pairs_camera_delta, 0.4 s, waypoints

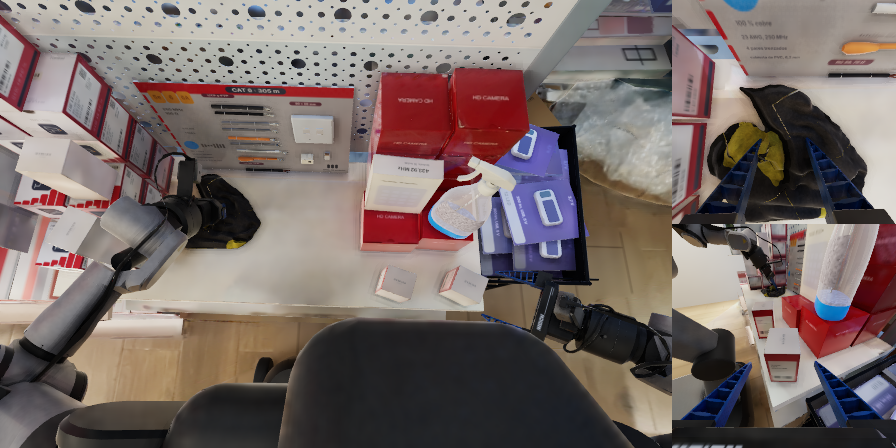R 332 150 735, -85 -26 46, 41 -88 25, 91. L -308 -43 856, 1 -24 97, 100 1 -1, 60. Camera 838, 0 -28 -96

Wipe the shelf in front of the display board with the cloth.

R: position x=+0 y=+0 z=+0 rotation rx=+0.0 ry=-0.1 rz=+0.0 grip=+1 | L: position x=-2 y=+29 z=-3 rotation rx=-0.8 ry=+0.5 rz=+1.4 grip=-1
